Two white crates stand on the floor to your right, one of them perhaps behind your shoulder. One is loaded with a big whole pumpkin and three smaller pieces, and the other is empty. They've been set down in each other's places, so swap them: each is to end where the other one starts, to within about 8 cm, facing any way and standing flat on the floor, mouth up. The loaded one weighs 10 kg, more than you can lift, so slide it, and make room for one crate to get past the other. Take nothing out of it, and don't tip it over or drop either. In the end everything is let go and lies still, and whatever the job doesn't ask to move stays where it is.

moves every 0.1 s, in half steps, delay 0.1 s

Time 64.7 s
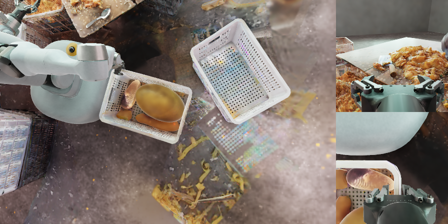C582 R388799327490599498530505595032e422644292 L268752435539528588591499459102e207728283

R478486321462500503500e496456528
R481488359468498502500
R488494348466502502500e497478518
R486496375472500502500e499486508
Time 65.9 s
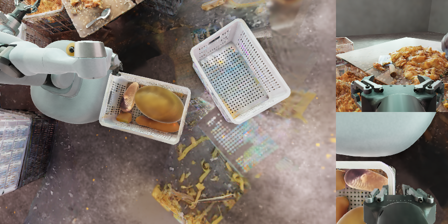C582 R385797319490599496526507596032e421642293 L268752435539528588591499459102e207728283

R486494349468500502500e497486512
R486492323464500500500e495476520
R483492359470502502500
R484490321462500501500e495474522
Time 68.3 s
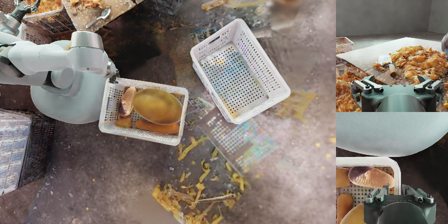C582 R380796313489599497519505598033e421637297 L268752435539528588591499459102e207728283

R509480333464502496500e493472522
R503486369470500498500e497486508
R511476331464500496500e493470520
R505484369472502496500e497484512
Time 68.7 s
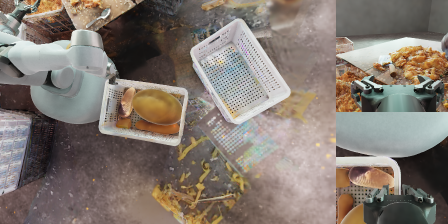C582 R380796312489599497519505598033e421637298 L268752435539528588591499459102e207728283

R513480329464502494500e493474518
R508486373470502498500e497484512
R515478331462502495500e493474520
R510484379470502496500
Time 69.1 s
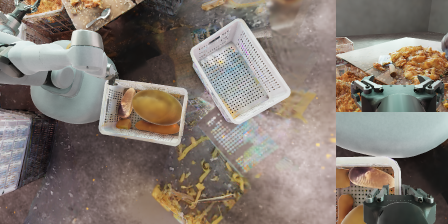C582 R379796311488599497517505598033e421637298 L268752435539528588591499459102e207728283

R500500500500500500500
R500500500500500500500
R508498463492500499500
R507498478
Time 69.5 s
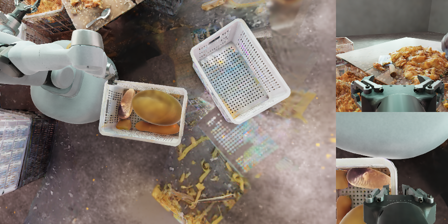C582 R379795306489599494518508598031e421638298 L268752435539528588591499459102e207728283

R504500494
R504500494
R504500494
R504500494
R504500494
R502500494
R502500494
R504500494
R488518495496500498500
R474534496494498498500
R458542499
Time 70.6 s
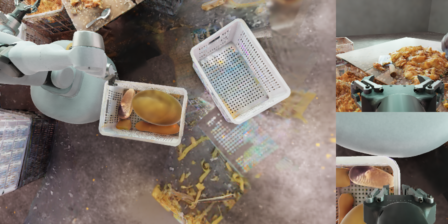C582 R378798307491599493516509598031e421642295 L268752435539528588591499459102e207728283

R452542499496498502500
R469520480492500503500
R484498463490504503500
R492490446486502503500
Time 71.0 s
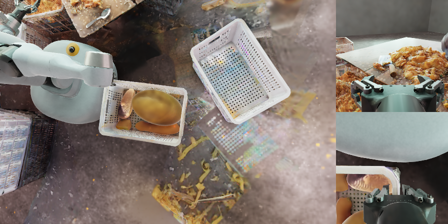C582 R374803307491599491516510598032e422652288 L268752435539528588591499459102e207728283

R495498432484502501500
R495508420480504501500
R496508408478504499500
R496504406478504499500
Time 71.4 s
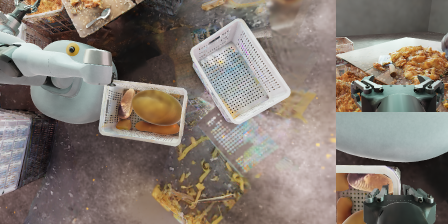C582 R374802307491599491515510598032e422650289 L268752435539528588591499459102e207728283

R493504390476502500500e500502504
R491502390478502501500
R489502360472500500500
R487500361474500500500
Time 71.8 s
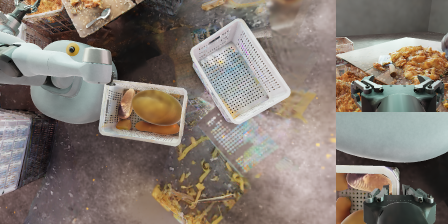C582 R374802307492599493513508599032e422649290 L268752435539528588591499459102e207728283

R485494367474500502500
R483490365472500502500
R484492355470502502500e501494514
R483492359468502504500
